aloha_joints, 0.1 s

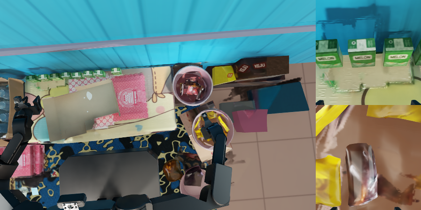R joints -8 73 26 -64 -64 34 61, 287 -608 59, 1 0 -100, 32 -95 0, 38. L joints 33 -50 -43 102 54 35 -40, 534 324 201, 82 0 -57, -1 -100 -1, 59. Camera 342 -328 1377, 9 0 -100, -8 -100 -1
[0.580, -0.873, -0.752, 1.773, 0.950, 0.614, -0.699, 0.59, -0.136, 1.271, 0.462, -1.117, -1.122, 0.594, 1.062, 0.38]

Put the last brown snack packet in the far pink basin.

[0.580, -0.873, -0.752, 1.773, 0.950, 0.614, -0.699, 0.60, -0.133, 1.272, 0.461, -1.103, -1.129, 0.604, 1.058, 0.38]
